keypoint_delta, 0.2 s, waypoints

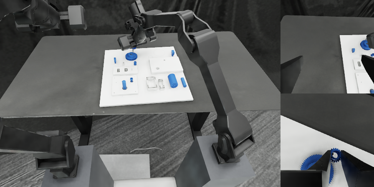R -37 470 733, -30 78 54, 87 -1 48, 12. L -256 257 509, -5 66 75, 100 0 7, 86. Camera 533, -1 76 65, 100 1 0

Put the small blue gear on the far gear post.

R493499501505500504495500499 L500500500500500500500499500
